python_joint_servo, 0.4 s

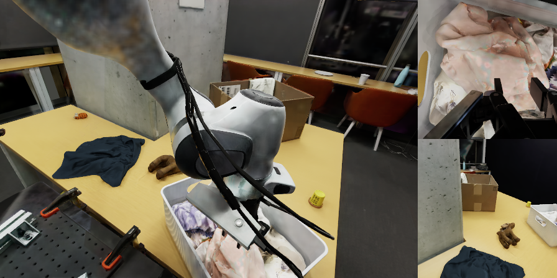R joints -22 26 -15 -121 10 146 -33, 461 -350 174, -2 -1 -100, 17 98 -1, 39. Camera 173 -428 619, 74 42 -53, 53 -84 7
arm.servo_j([-0.382, 0.461, -0.259, -2.106, 0.166, 2.545, -0.580])
arm.gripper.move(0.039)

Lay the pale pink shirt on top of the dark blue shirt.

arm.servo_j([-0.409, 0.491, -0.242, -2.064, 0.191, 2.540, -0.609])
arm.gripper.move(0.040)
